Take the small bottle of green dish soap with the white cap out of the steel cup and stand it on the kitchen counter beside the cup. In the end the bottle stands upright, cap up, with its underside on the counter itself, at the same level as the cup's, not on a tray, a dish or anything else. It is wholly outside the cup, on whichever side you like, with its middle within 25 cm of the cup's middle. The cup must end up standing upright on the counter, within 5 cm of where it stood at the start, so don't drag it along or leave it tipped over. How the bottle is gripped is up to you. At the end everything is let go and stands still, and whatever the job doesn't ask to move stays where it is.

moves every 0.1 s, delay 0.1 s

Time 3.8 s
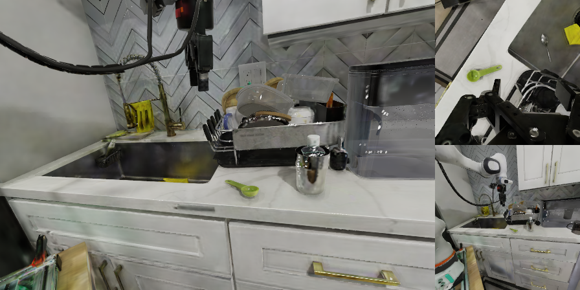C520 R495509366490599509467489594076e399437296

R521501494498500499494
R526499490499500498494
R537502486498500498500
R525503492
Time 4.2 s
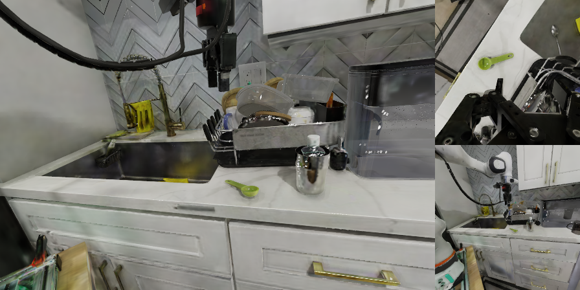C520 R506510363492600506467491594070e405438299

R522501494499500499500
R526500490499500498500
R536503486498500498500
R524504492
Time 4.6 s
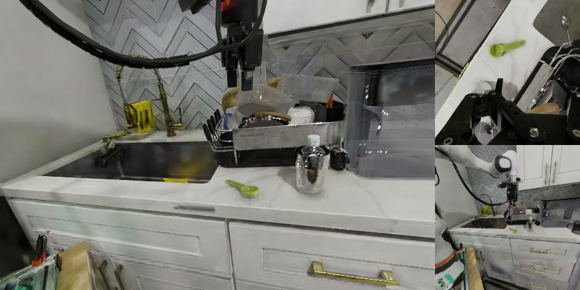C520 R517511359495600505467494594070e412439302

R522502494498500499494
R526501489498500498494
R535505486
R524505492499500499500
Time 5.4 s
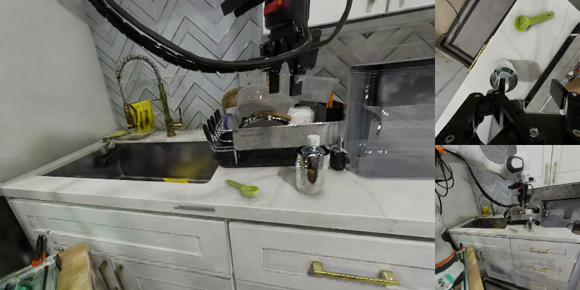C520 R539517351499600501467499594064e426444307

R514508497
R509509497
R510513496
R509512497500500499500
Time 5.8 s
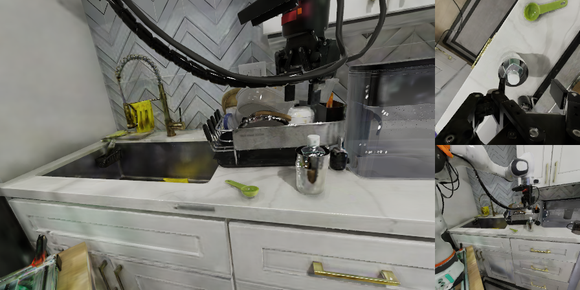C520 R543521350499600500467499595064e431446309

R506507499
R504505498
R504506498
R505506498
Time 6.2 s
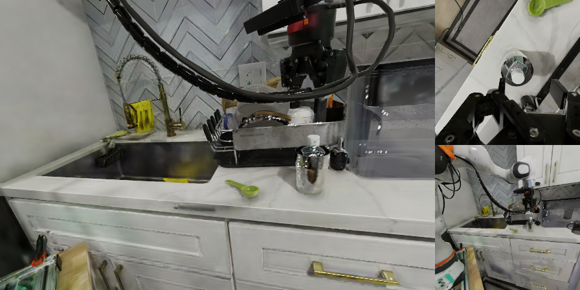C520 R545524349500600500467500595064e432447309

R505506498
R505505498
R503503500
hold
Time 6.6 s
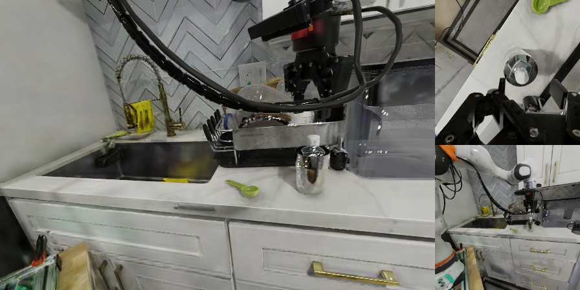C520 R547526348500600500467500595064e433448309

hold
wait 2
R503507500499500500491
R505516501499499500491
R506523501499499500488
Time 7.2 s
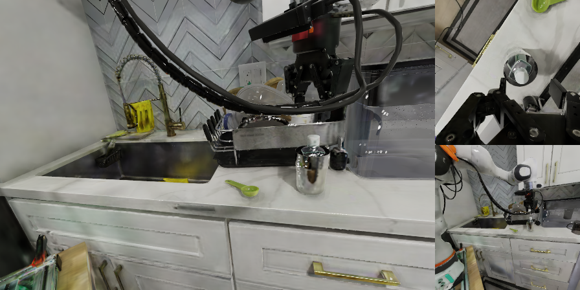C520 R548529349500600500467500594054e434449310

R505520501500500500495
R503514500
R501507500
R500508500500500500494
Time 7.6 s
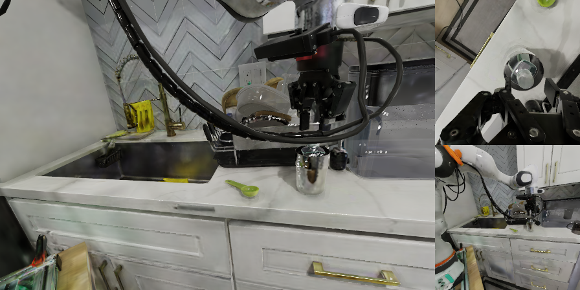C520 R549536349499600500467500594049e437450311

R500508501500500499494
R501509501500500499495
R500508500
R500507500
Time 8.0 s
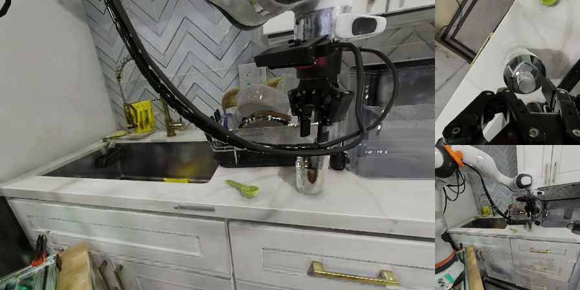C520 R549539349500600500467500594043e437450311

R500507500
R501507500
R500504500500500500460
R500501500500500500460
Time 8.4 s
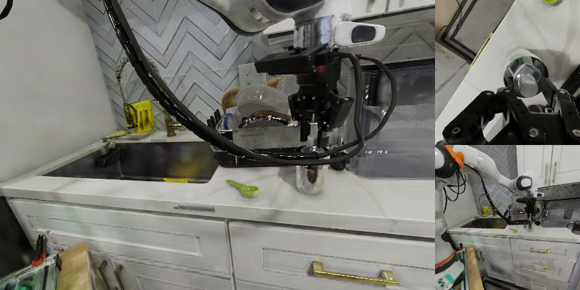C520 R549541349500600500467500594040e437451311

R500500500500500500460
R500500500500500500470
R500500500500500500477
R500500500500500500477
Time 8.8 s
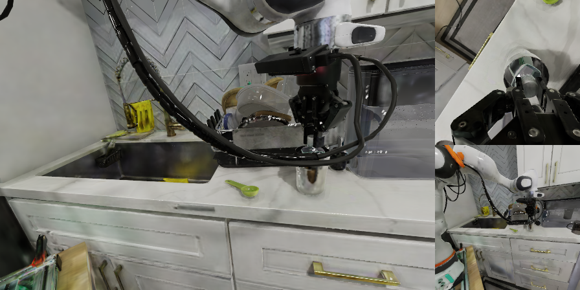C520 R549541349500600500467500594023e437451311

R500500500500500500477
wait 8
R500489500
R500479500
R499463500
R498457499
R498455499
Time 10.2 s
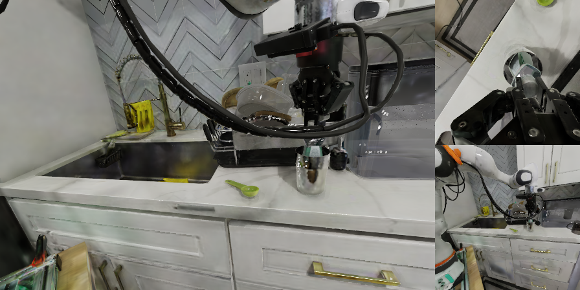C520 R549528349500600500467500594023e436450311

R499456499
R497457501
R494457502
R483469507
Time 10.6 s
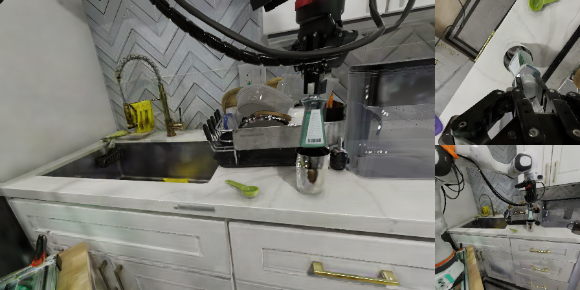C520 R548510350500600500467500594023e434448310

R474481512
R476492511
R476500509
R474506510
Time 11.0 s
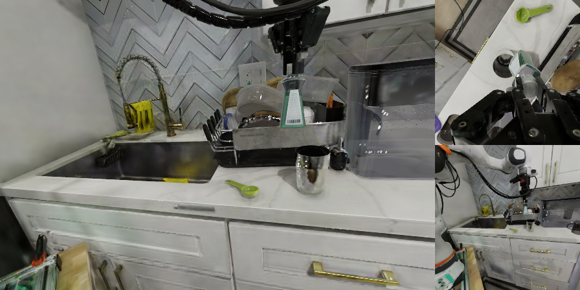C520 R538504354500600500467500594023e427445309

R475508511
R482515508
R488527504
R491528503
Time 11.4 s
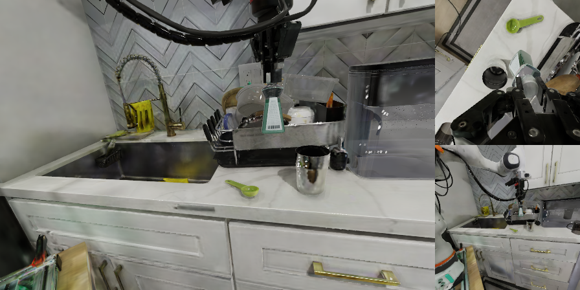C520 R530512358499600500467500594023e422442307

R494526503
R498526499
R500528498
R501530500
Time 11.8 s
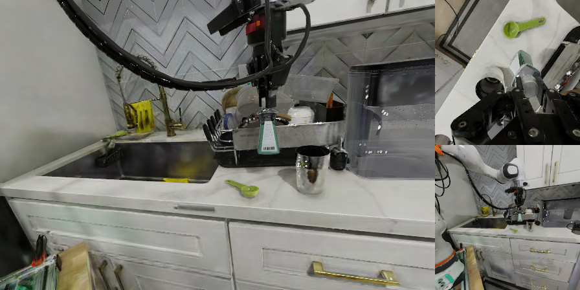C520 R528524359500600500467500594023e421442307

R501526500
R500527500
R501515500
R501510500
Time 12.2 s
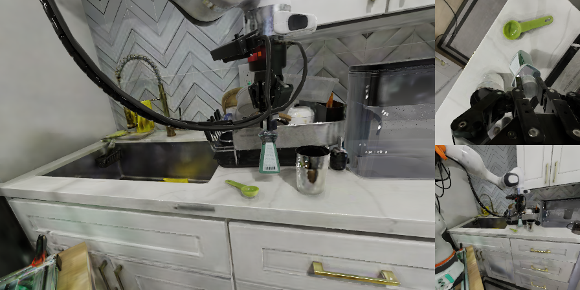C520 R528534359500600499467501594023e422443307

R500510500
R500515500
R501512501
R500507501
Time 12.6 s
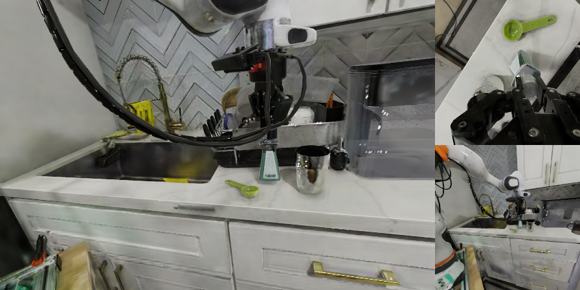C520 R528538359500600499467501594023e423443308

R500506500
R500507500
R501508500
R500507501
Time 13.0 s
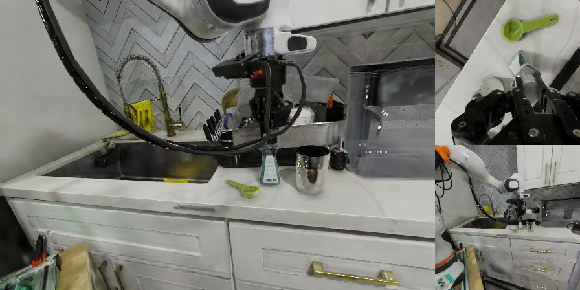C520 R528541359500600499467501594023e423443308

R500504500
hold
hold
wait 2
R500501500500500500514
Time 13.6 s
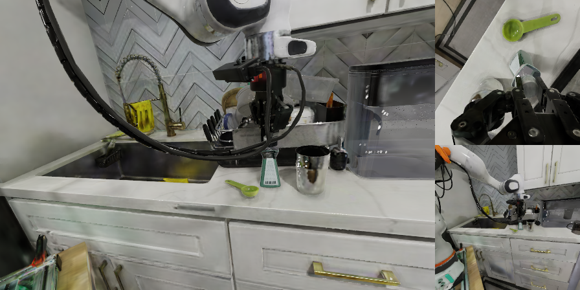C520 R528542359500600499467501594023e424443308

R500501500500500500514
R500501500500500500514
R500500500500500500507
hold
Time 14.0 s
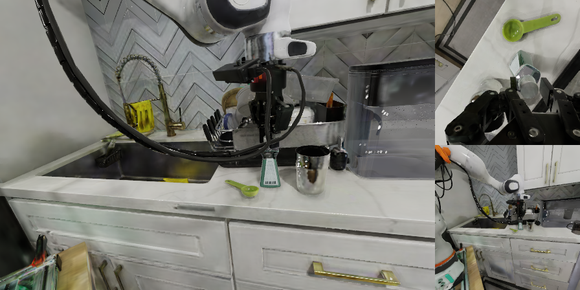C520 R528542359500600499467501594037e424443308

hold
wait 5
R500492500500500500515
R500484501500500500515
R499470500500500500521
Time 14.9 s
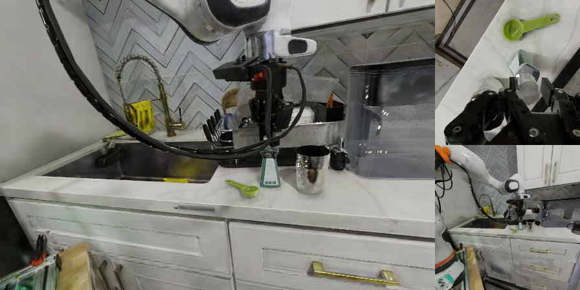C520 R528539359500600500467500594049e423443308

R499463500500500500512
R500461499500500500509
R500464499
R500482499
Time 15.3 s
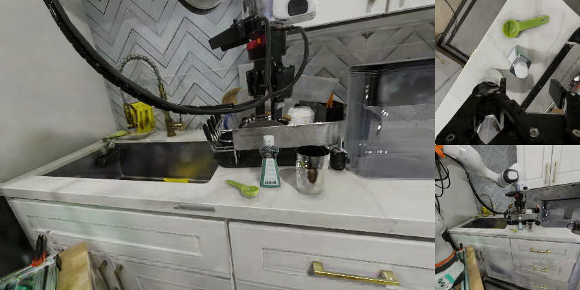C520 R528523359500600500467500594062e421442307

R500496500
R500504500
hold
hold
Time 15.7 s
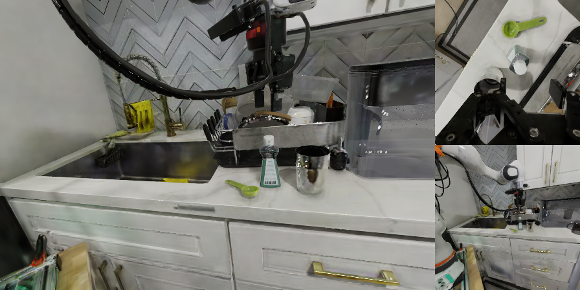C520 R528522359500600500466500594061e420442306

hold
hold
hold
hold
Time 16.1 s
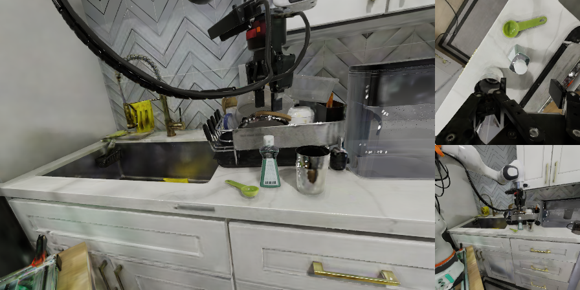C520 R528522359500600500467500594062e420442306

hold
hold
hold
hold
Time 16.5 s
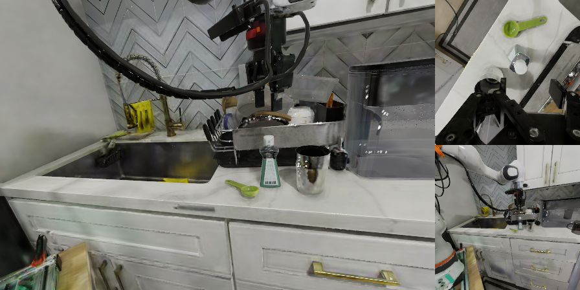C520 R528522359500600500467500594062e420442306

hold
hold
hold
hold
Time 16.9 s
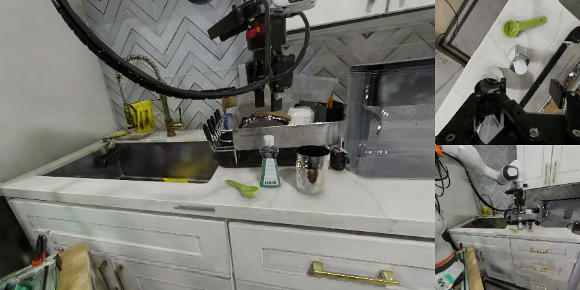C520 R528522359500600500467500594062e420442306

done
